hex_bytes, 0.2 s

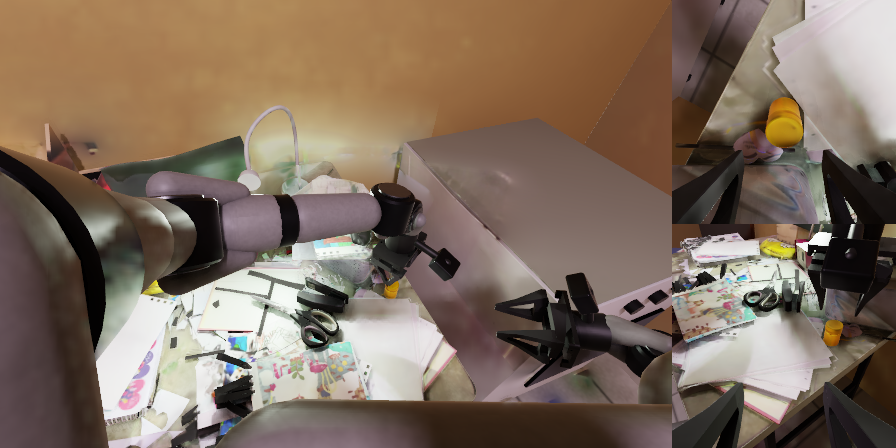R 283 492 280, -93 25 28, 29 1 96, 50. L 126 543 417, 0 100 0, -59 0 -81, 49. Base. Camera 618, 1 70 72, 100 -1 0

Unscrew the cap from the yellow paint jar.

80080080080080080071B80A808817800800800716800800800
